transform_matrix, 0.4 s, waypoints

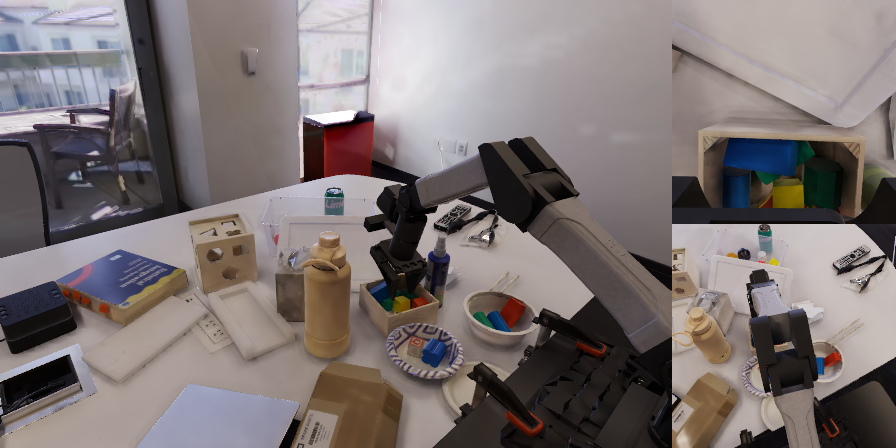R 508 -115 63, 26 -6 -96, -24 -97 -1, 46. Camera 35 516 625, 66 -60 -45, -66 -75 2
matrix: 0.934 -0.244 0.260 0.508 -0.237 -0.970 -0.060 -0.115 0.267 -0.006 -0.964 0.063; gripper: 0.046

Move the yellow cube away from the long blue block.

matrix: 0.933 -0.244 0.266 0.509 -0.236 -0.970 -0.060 -0.113 0.272 -0.007 -0.962 0.050; gripper: 0.045
